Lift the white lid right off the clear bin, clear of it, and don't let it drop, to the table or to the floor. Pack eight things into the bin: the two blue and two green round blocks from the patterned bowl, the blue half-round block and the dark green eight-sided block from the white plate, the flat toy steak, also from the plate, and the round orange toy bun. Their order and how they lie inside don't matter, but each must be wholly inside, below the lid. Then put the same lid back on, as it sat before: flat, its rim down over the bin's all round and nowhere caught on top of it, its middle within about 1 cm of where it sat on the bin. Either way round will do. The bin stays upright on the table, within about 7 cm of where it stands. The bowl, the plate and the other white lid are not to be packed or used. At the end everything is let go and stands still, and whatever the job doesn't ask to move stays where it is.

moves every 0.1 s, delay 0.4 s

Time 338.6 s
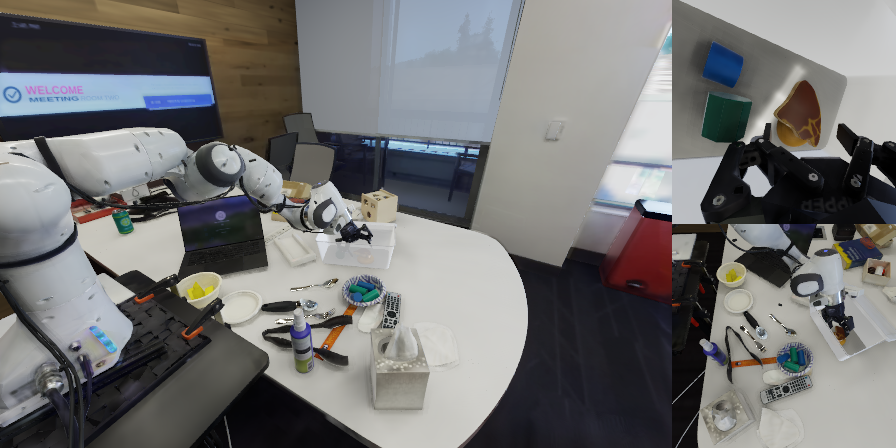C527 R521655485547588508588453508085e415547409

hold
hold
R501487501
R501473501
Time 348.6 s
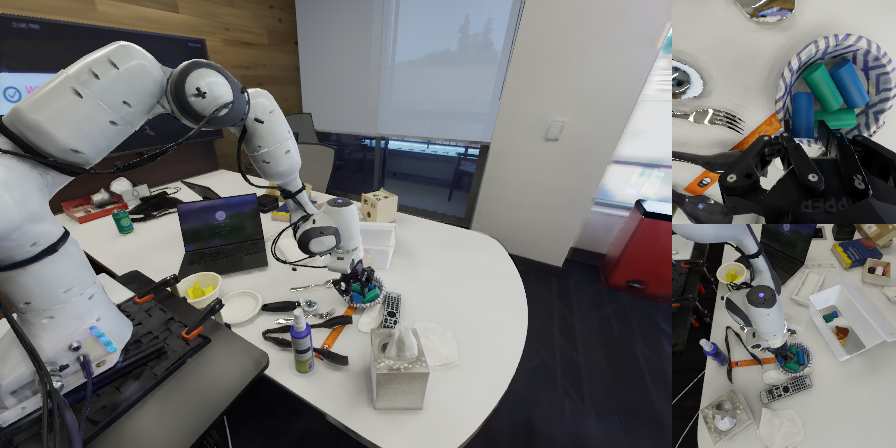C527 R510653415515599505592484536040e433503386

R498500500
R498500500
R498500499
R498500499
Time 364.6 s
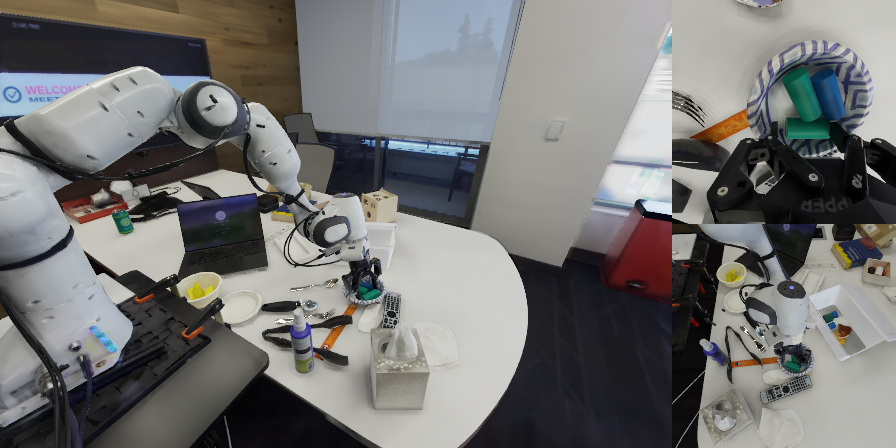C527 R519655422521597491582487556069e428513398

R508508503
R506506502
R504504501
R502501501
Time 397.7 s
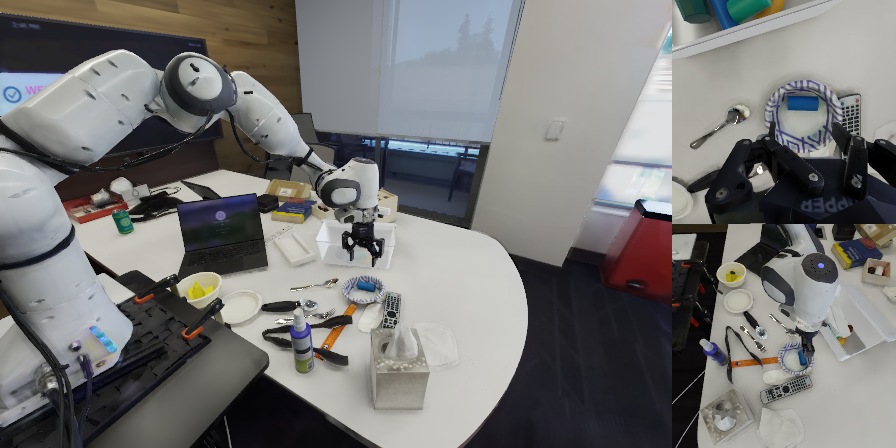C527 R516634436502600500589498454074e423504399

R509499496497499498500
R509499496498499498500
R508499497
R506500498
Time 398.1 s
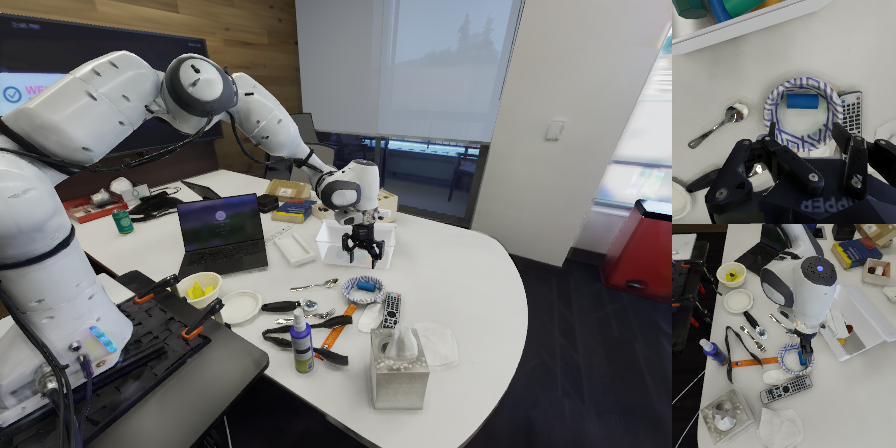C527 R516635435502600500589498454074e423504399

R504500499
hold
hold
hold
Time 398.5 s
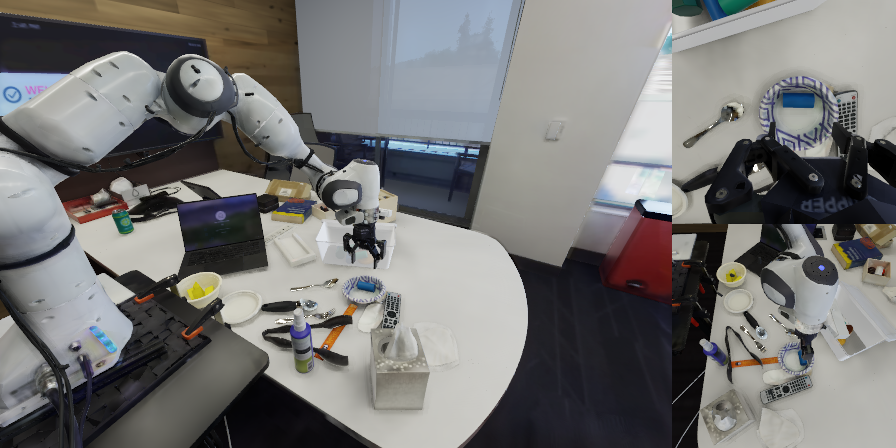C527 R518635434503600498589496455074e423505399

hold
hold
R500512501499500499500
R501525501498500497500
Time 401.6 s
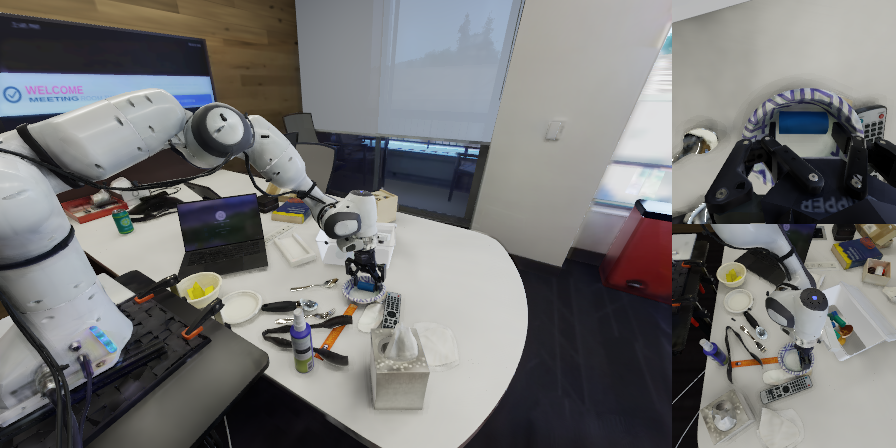C527 R520658433508600495589491455074e427524400

R499500500500499500460
R499500500500499500460
R499500500500499500460
R499500499499499500460
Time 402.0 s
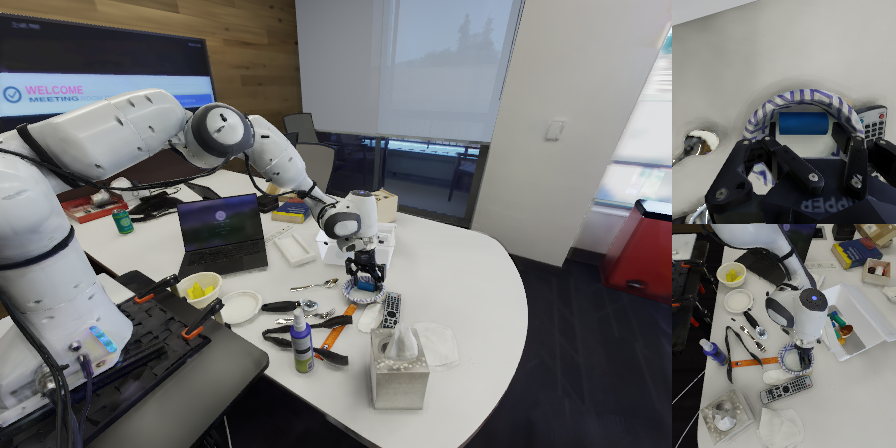C527 R520658434508600496589491455071e427524400

R499500499499499500460
R499500499499499500460
hold
hold
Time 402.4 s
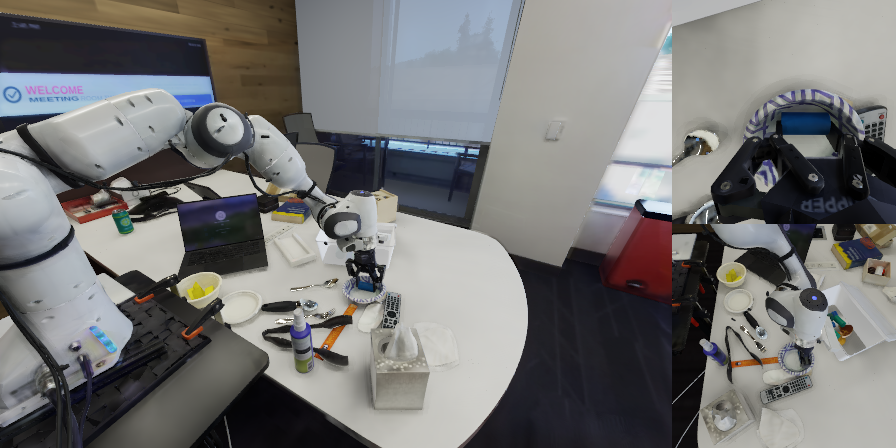C527 R520658434508600496589491455059e427524400

hold
hold
hold
hold
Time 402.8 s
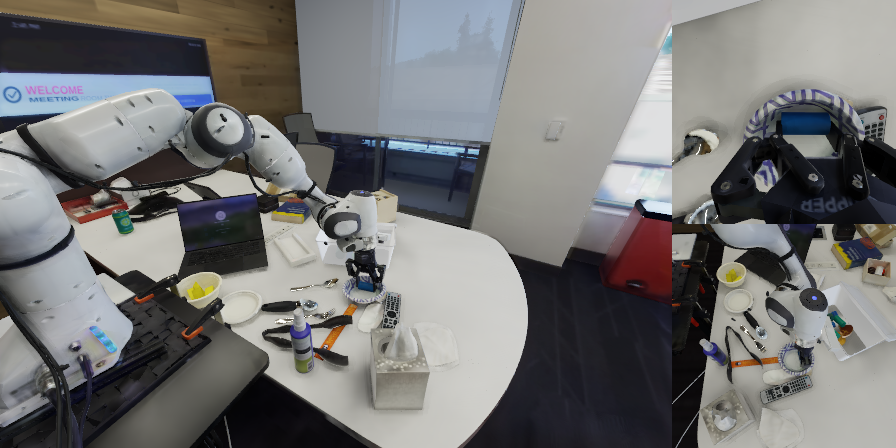C527 R520658434508600496589491456059e427524400

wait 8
R499486499
R499472500
R498452505502499499490
R496435511503497499490
R495420518506495498490
R493413522507493497490
R492416530508491496490
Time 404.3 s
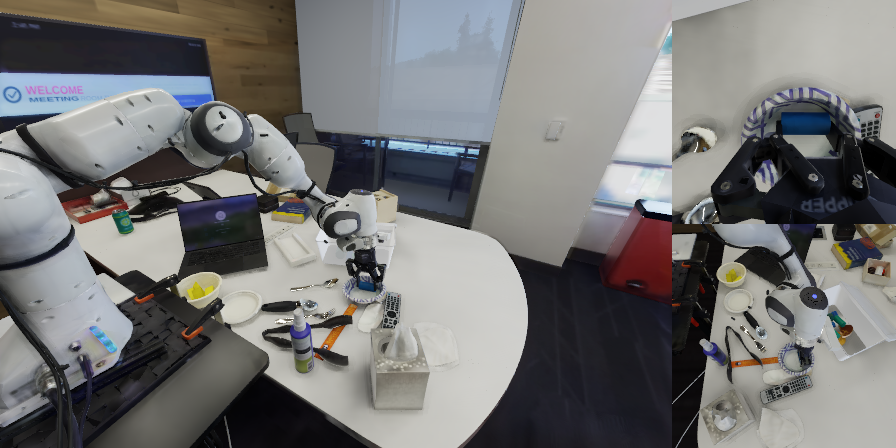C527 R521655433510599494589489456059e426521401

R492421537508490495490
R493441542507490494490
R495459544506491494490
R498473545505491494490
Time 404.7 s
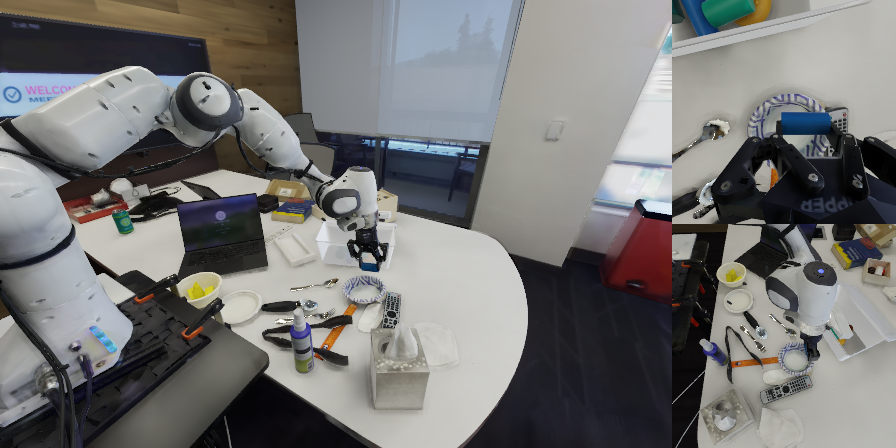C527 R523634440514599501591488460059e422509401

R500484534504493495490
R503489538505493495490
R507492543505493495490
R510494550506493494490
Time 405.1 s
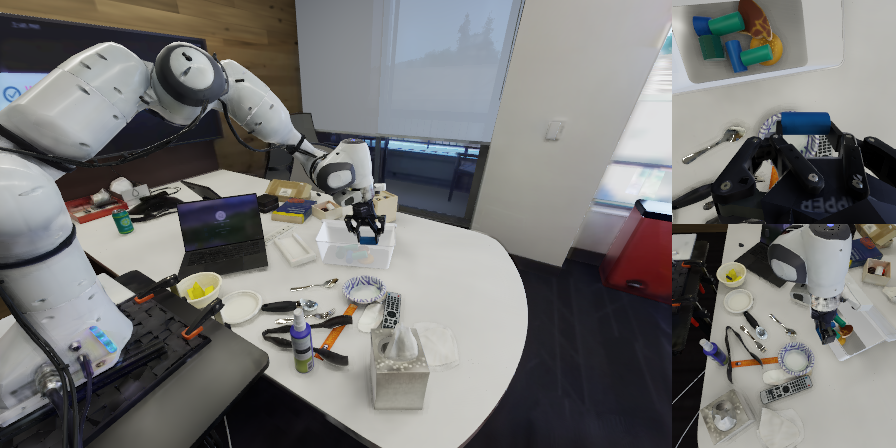C527 R521619453518598508593485467059e418500401

R511496543505494495490
R512501546505494495490
R513504548505494494490
R514506554506493494490
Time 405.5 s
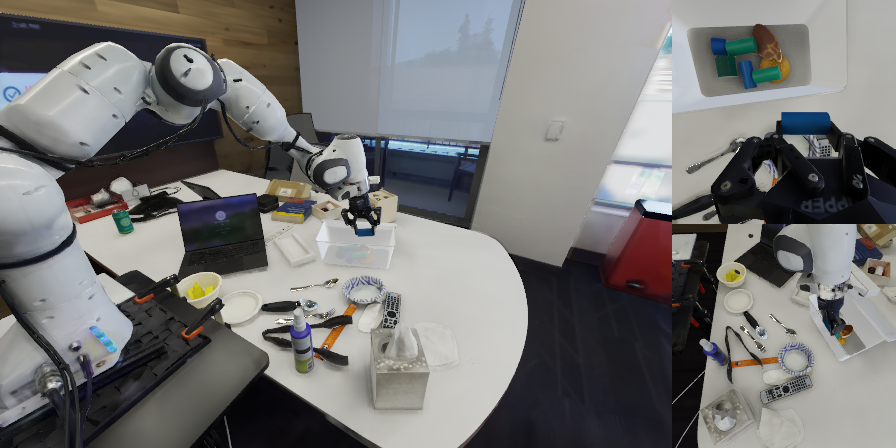C527 R520617463521597512594483472059e417501403

R514505545505495494490
R514515540505495494490
R514525536505495494490
R513525531505496495490
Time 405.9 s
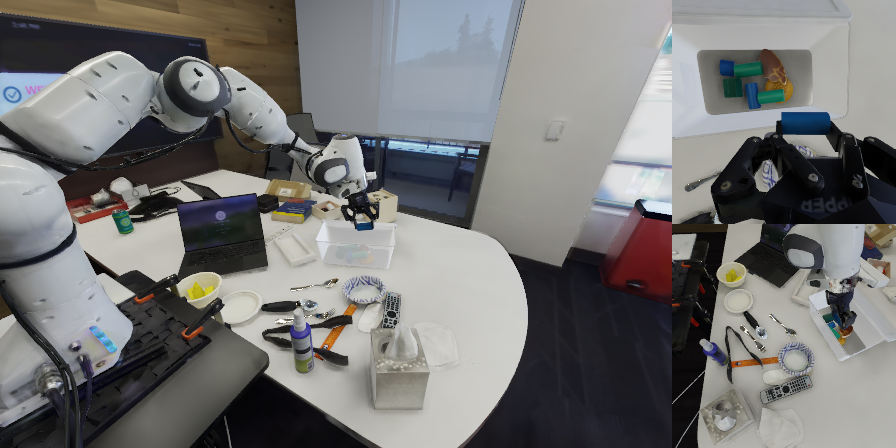C527 R521618474524596517595481476059e417506405

R513533524505497496490
R513537517504499498490
R513539511504500498490
R513537508505500498490
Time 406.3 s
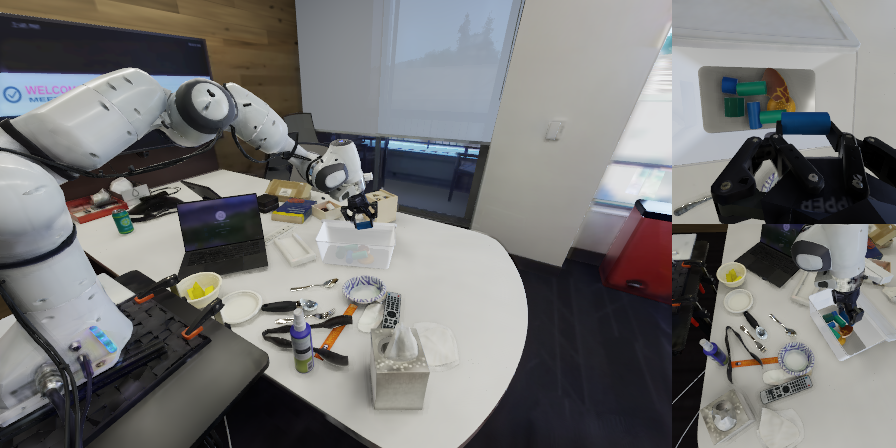C527 R521624483526594520595477481059e418516406

R513529508505501498490
R512523508505501499490
R511517509505501499490
R510512509505501499490
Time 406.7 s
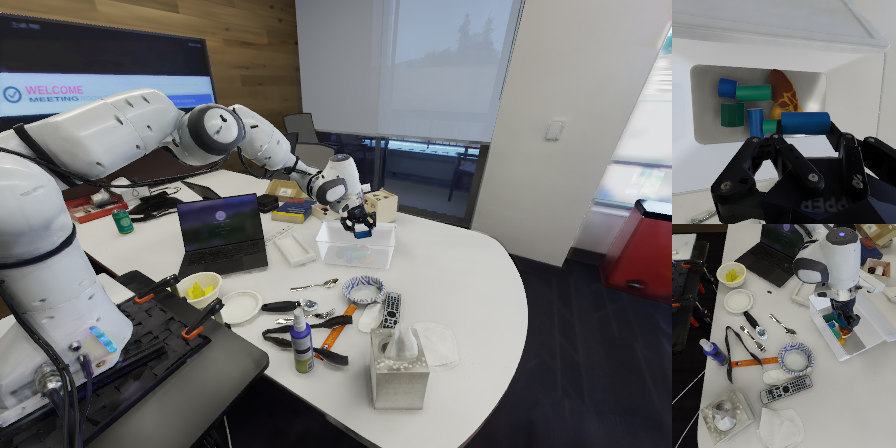C527 R521637484527594520596476483059e420526407

R510509509505502499490
R509507509505502499490
R509506509505502499490
R509503508505502500490
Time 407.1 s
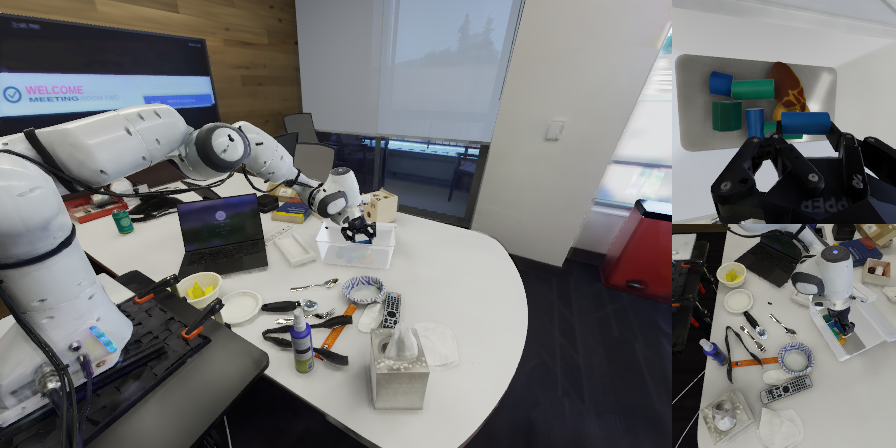C527 R522646483527594520596476483059e421534406

R509503508505502500490
R509503508505503500490
R509502507504503500490
R508500507504503500490
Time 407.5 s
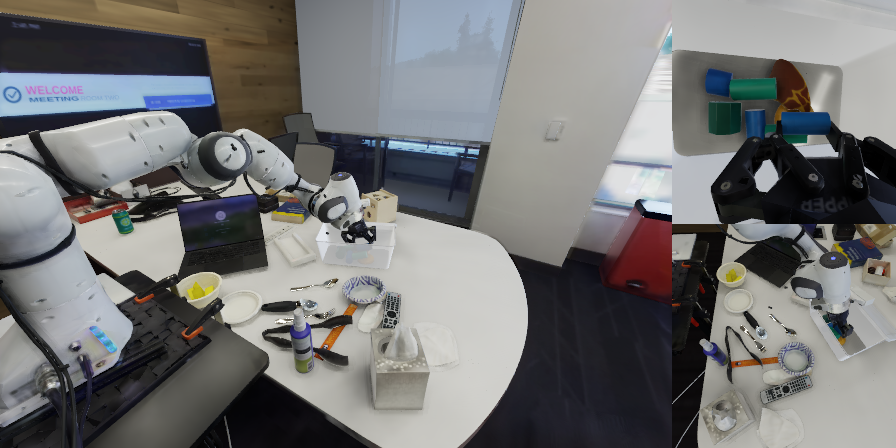C527 R522649483527594521596476484059e422538405

R508499507504502500490
R508497506504502500515
R508495506504502500515
R507495506504502500515
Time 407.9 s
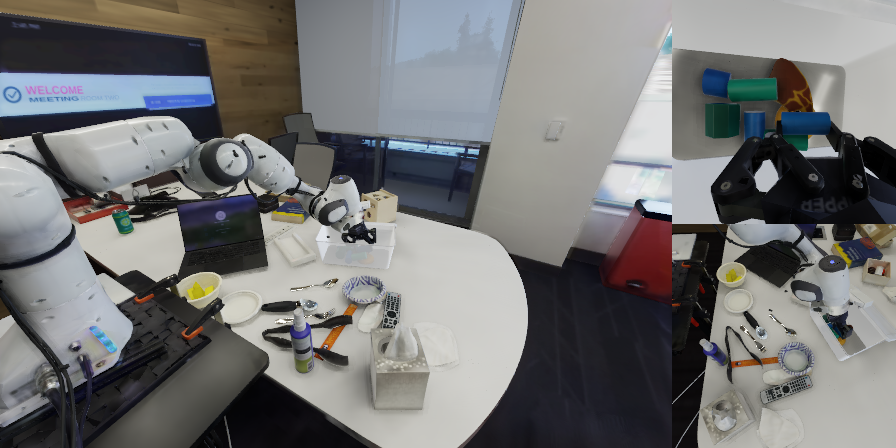C527 R522652484528594521596476484059e422541404

R507495506503502500510
R506496504503502500500
R504498503
R502500501
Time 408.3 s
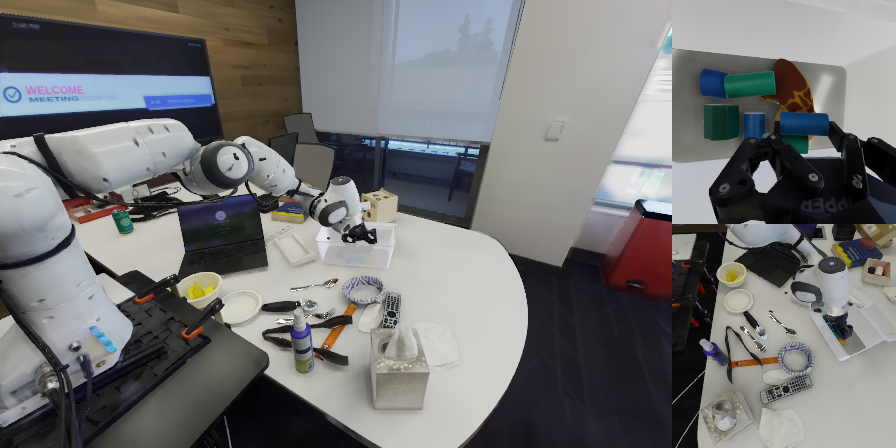C527 R522652484528594522596476483068e422542404

hold
hold
R498501501
hold
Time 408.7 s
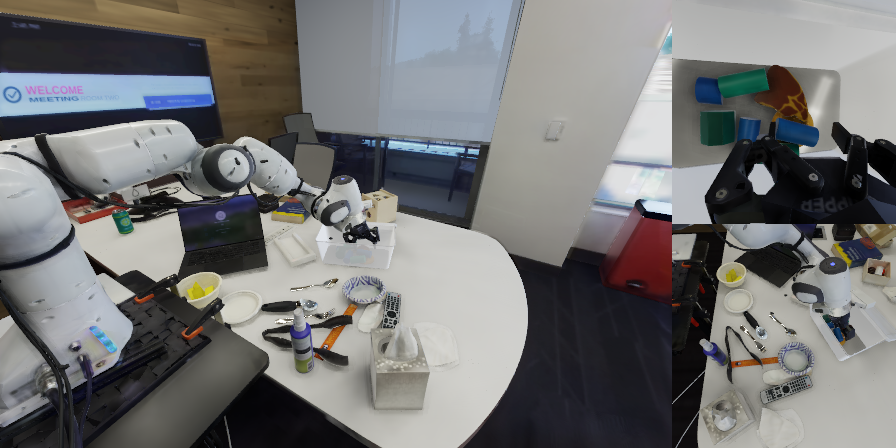C527 R524650485528593524595476481074e423543403

hold
hold
hold
hold
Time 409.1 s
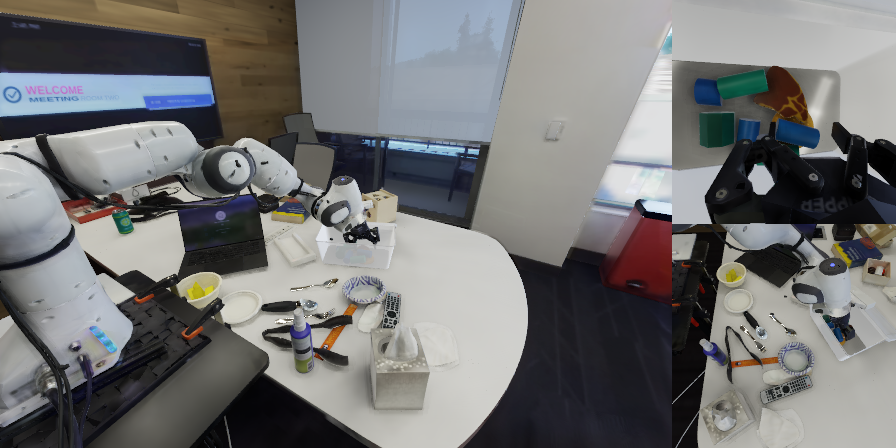C527 R524651486528593525595476481074e424543403

hold
R499490500
R499480500
R496466500499500500471
R492455498499500500471
R482446496498500501474
R474441494498500502484
R466439492497500502492
R463439489497500502500
R469456485497500502500
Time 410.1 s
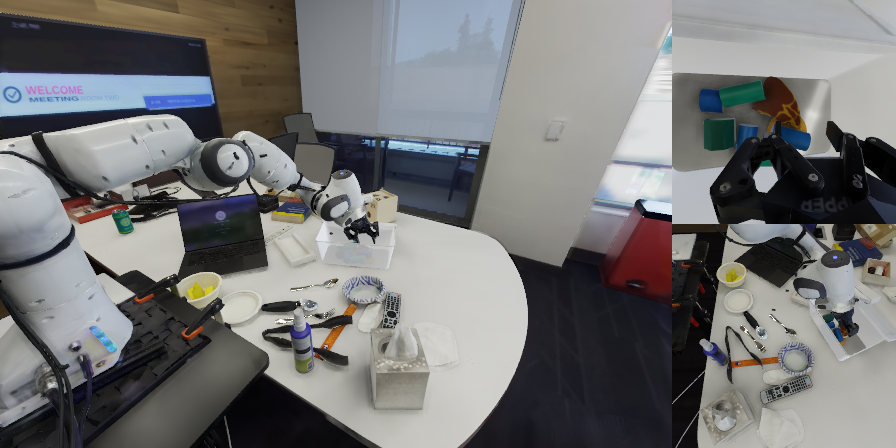C527 R525642489530592526595475480053e422536404

R477474481497500502500
R485489479497501502500
R492497480
R495498483
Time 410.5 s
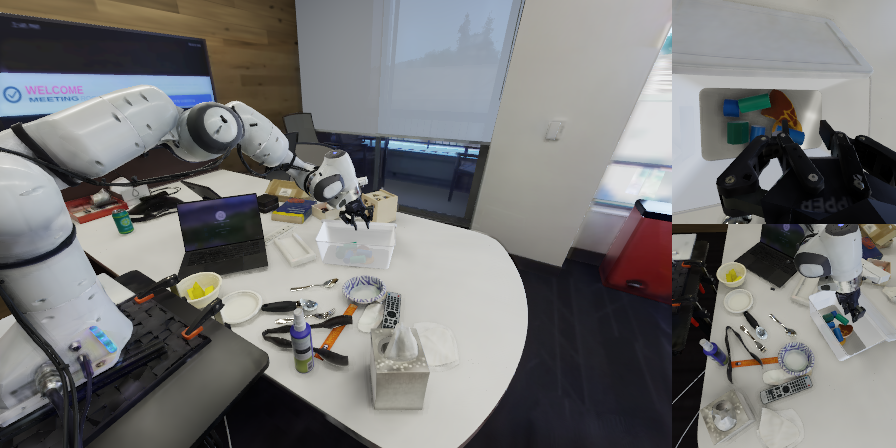C527 R518625492530592526595475481045e418520407

R496497487
R495496490
R495497493
R496499495
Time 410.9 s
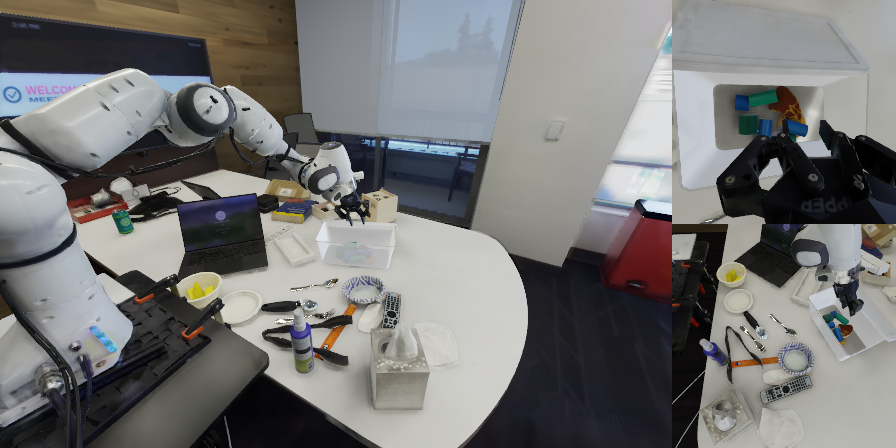C527 R516623489529593525595476480045e416513408

R498501497
R499502499
R501502501
R501502502
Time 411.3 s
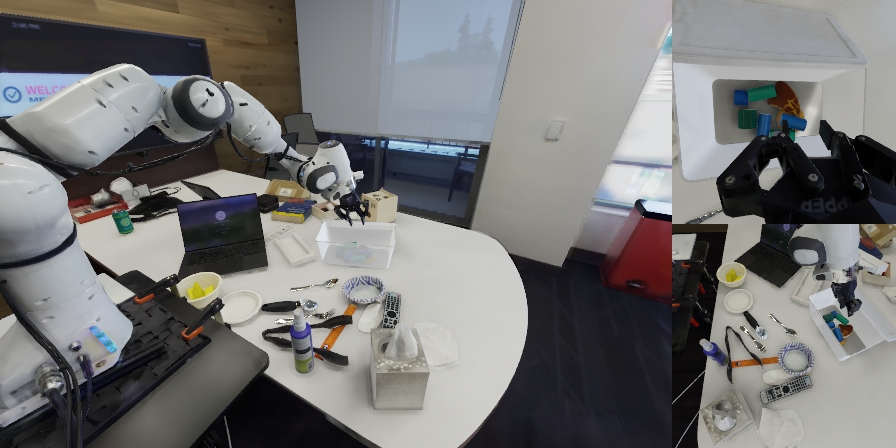C527 R515622487529593523595475480045e415511408

R502501503
R502501502
R502501502
R502501502
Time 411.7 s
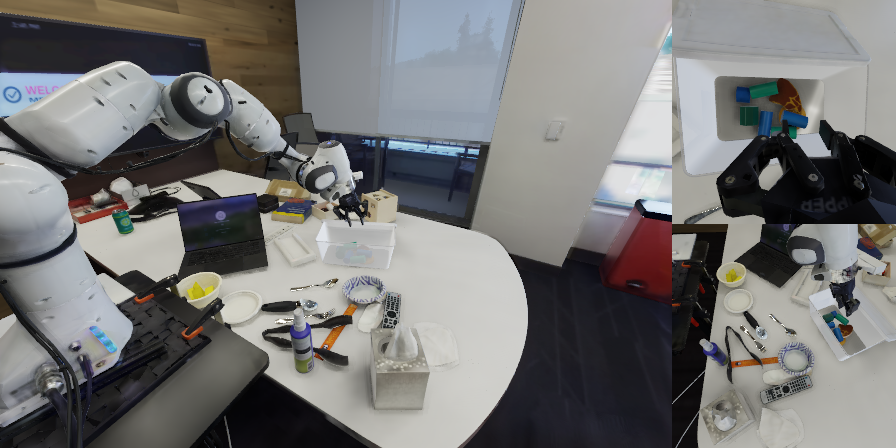C527 R514622486528593523595476481045e414510408

R502501502
R502501502
R502501502
R502501502
R502501502
R502502502
R501502501
R501502501
R501502500
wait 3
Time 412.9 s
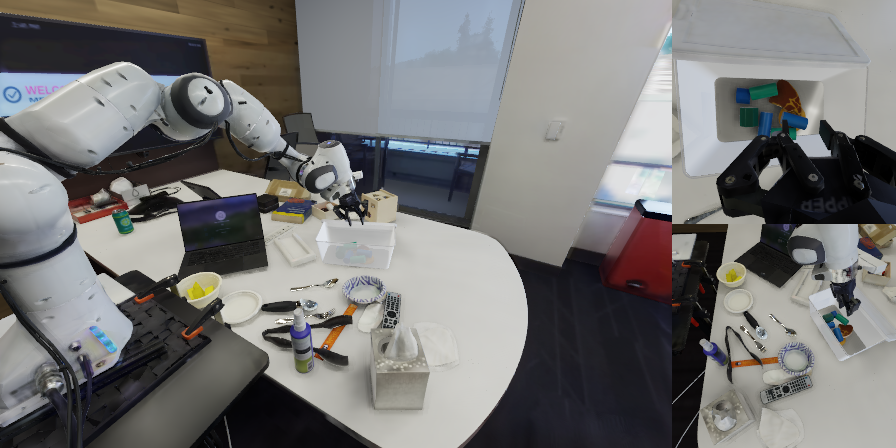C527 R514622487528593524595476481045e414510408

hold
hold
hold
Re501499499
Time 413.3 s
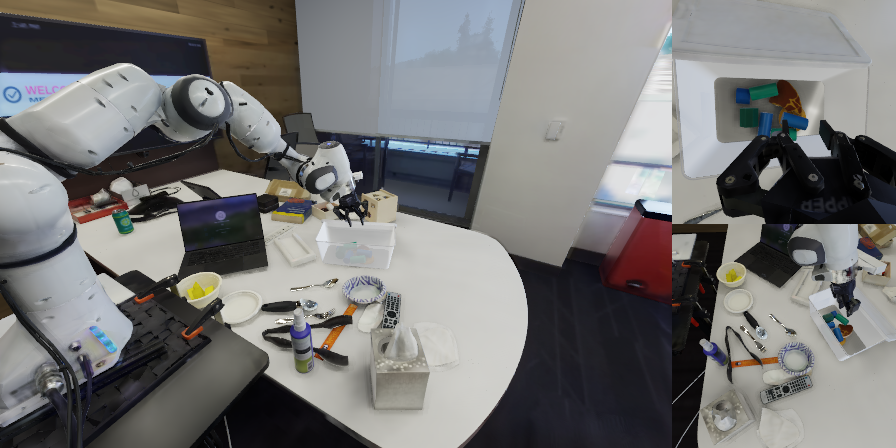C527 R514622487528593524595476481045e414511408

R500500500501499500500e501499499
R499499501501498500500e501499499
R498499503501496500500e501499499
R496499504501494500500e501499499
R495499506502493500500e500499499
R494499508503492500500e500498499
R493499509503491500500e500498499
R492499509503490500500e500498499
R492498510503488499500e500498499
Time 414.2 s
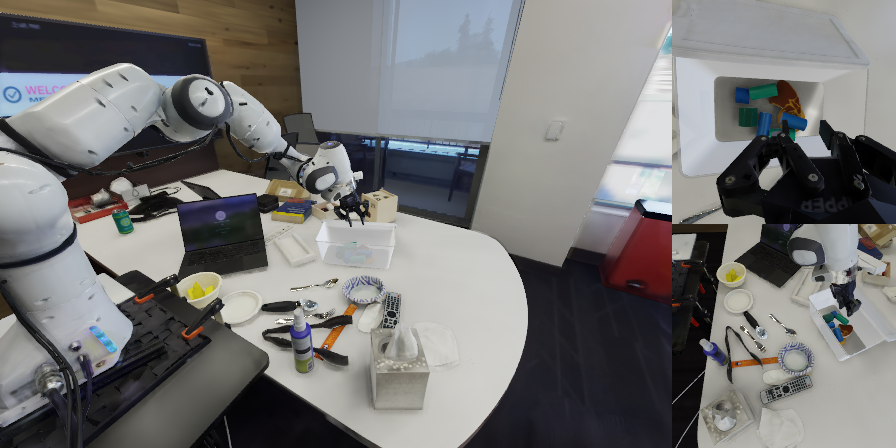C527 R514622487528593525596476484045e414511408

R492497510504487499500e500497499
R492497511504487498500e500497499
R492496511505486498500e500497499
R491496511505485497500e501496498
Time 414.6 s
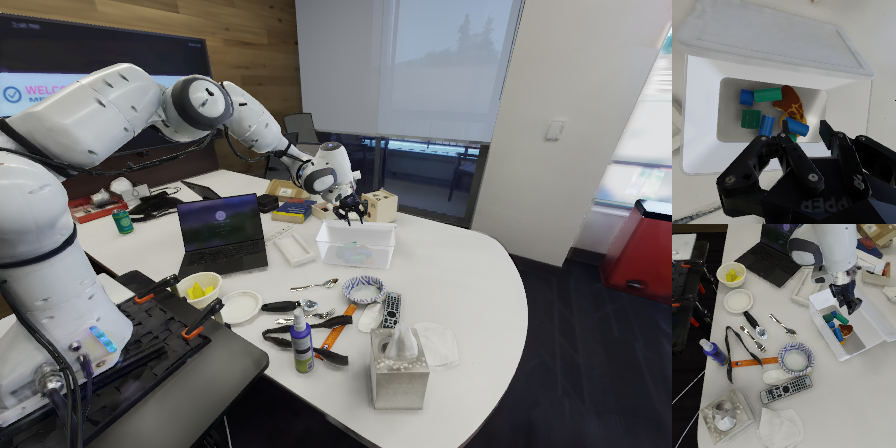C527 R513622489526592530597476492045e414511408

R491496511505485497500e501496498
R491495511505485496500e501495498
R491495511505484495500e500495498
R491494511505484494500e500494498
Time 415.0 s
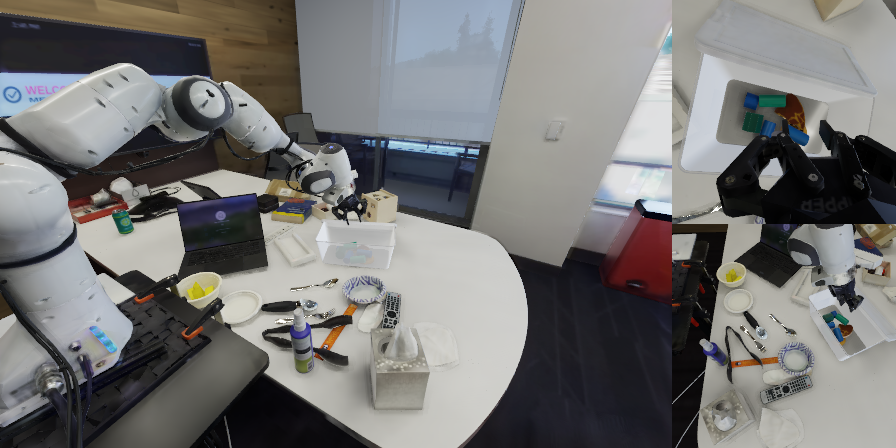C527 R511622492523590537596474504045e414511408

R490494510505484494500e500494498
R490493510506484493500e500493498
R490493509506484492500e500493497
R491492509506484491500e500492497
